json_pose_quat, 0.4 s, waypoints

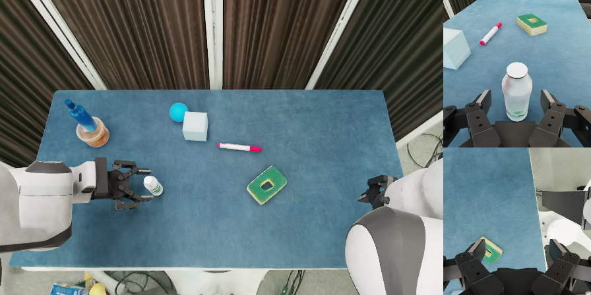R 331 -257 299, -1 2 -100, -100 4 1, 85. L 395 251 75, 28 -77 -58, -94 -34 0, 66. Camera 216 -4 877, 37 7 -93, 15 -99 -2
{"right": {"position": [0.331, -0.257, 0.299], "rotation": [0.004, -0.693, 0.721, 0.010], "gripper": 0.085}, "left": {"position": [0.395, 0.251, 0.075], "rotation": [0.264, 0.728, -0.508, 0.376], "gripper": 0.066}}

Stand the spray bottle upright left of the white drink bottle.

{"left": {"position": [0.375, 0.291, 0.137], "rotation": [0.267, 0.727, -0.508, 0.376], "gripper": 0.085}}
